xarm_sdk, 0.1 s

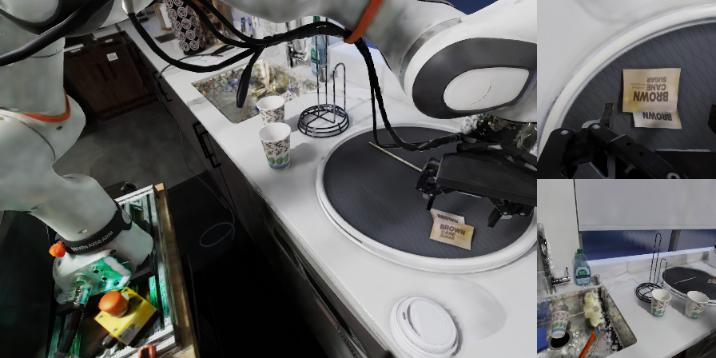R 630 -334 263, 0 0 -100, -58 82 1, 84. Camera 264 -495 676, 19 71 -67, 90 -40 -16
arm.set_servo_cartesian([629.6, -333.7, 263.2, 179.6, -0.1, -144.7])
arm.set_gripper_position(846)

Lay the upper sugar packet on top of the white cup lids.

arm.set_servo_cartesian([629.7, -333.3, 263.2, 179.7, -0.2, -144.5])
